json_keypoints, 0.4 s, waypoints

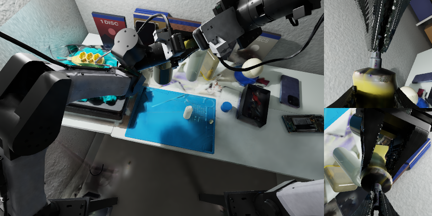R 380 -137 302, 52 35 -78, 56 55 62, 7. L 404 -119 260, 14 -95 26, -79 -27 -55, 30. Camera 48 -1 549, 47 -3 -88, -4 -100 2
{"right": {"points": [318.0, -179.6, 395.3, 372.3, -144.7, 293.2, 387.5, -129.7, 310.1]}, "left": {"points": [387.3, -4.5, 229.2, 384.7, -125.7, 246.9, 424.1, -112.4, 274.0]}}

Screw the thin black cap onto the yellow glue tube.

{"right": {"points": [321.5, -177.7, 382.8, 372.0, -137.9, 281.0, 388.2, -134.5, 292.2]}, "left": {"points": [389.5, -2.6, 230.6, 397.4, -119.7, 257.4, 413.3, -114.4, 268.4]}}
